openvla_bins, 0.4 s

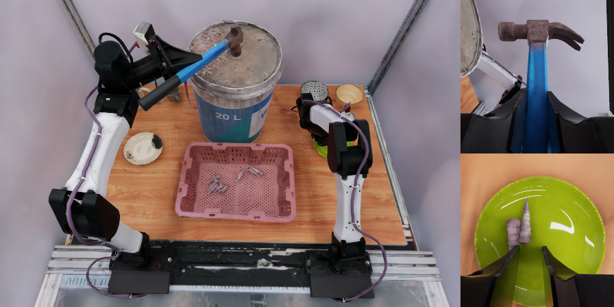R 384 -52 1120, 77 22 60, 15 85 -50, 27. L -80 -224 693, 87 -47 14, -2 -32 -95, 25. Camera 968, -2 -51 -86

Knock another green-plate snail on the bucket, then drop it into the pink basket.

128 127 129 128 128 128 76 128 128 128 128 128 128 0
